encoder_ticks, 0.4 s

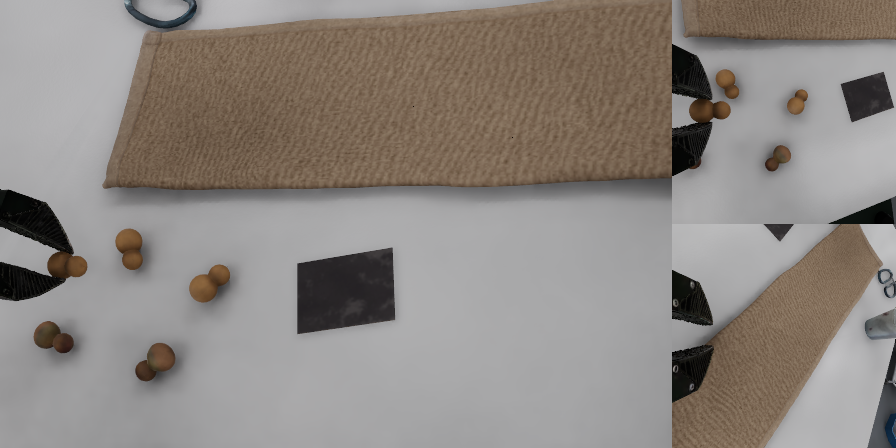R joints -11 -26 8 -115 13 69 68, 457 -179 92, 32 58 -74, 72 -66 -20, 20. L joints -7 64 -15 -97 -7 2 -77, 385 359 68, 2 -36 -93, -99 12 -6, 22. Camera 149 -211 710, 35 41 -84, 14 -91 -39
1918,1752,2137,734,2196,2829,2823,20,1963,2771,1882,939,1970,2072,1172,22

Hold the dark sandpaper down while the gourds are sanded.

1944,1789,2174,729,2183,2745,2808,19,1999,2736,1909,905,2028,2101,1193,0
